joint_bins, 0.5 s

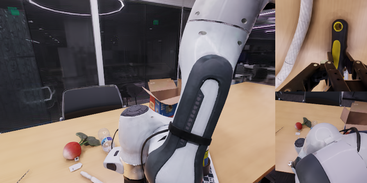R joints 26 24 14 -141 -18 164 -39, 334 325 17, -1 0 -100, -100 -8 1, 27. Camera 56 434 501, 88 -38 -29, -40 -92 -2

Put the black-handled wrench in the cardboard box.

107 96 152 121 151 104 109 0
